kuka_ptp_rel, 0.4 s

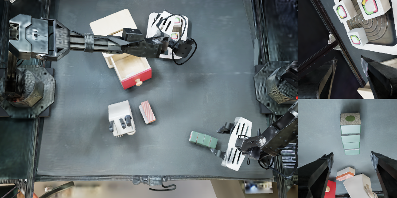R joints 49 -3 34 -25 55 -94, -198 -198 96, 14 33 -94, -93 38 0, 54. L joints 6 29 -6 52 64 11, 214 -23 125, 73 -12 -67, -58 42 -70, 33. Camera -282 14 964, 26 1 -97, -1 -100 -1

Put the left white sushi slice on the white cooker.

R: GRIP(55.3)
L: PTP_REL {A1 3.28, A2 -4.17, A3 -6.10, A4 -19.29, A5 4.55, A6 23.44}
L: GRIP(33.3)
